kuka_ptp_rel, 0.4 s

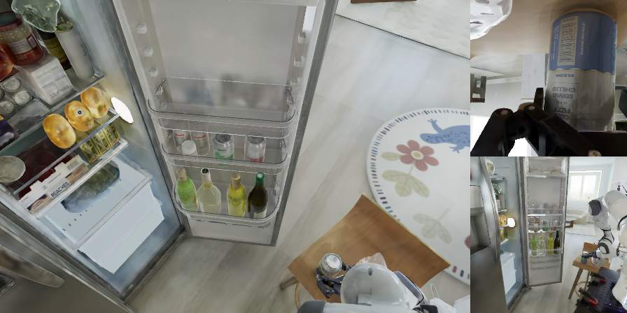R joints -35 57 -26 -118 137 111 -158, 390 -480 679, 84 -24 -49, 28 96 0, 79. Camera 299 -35 1710, 50 -35 -79, -58 -82 0

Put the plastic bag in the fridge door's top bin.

PTP_REL {A1 3.23, A2 -9.40, A3 -5.58, A4 -8.74, A5 -4.66, A6 -0.37, A7 1.61}
GRIP(78.6)
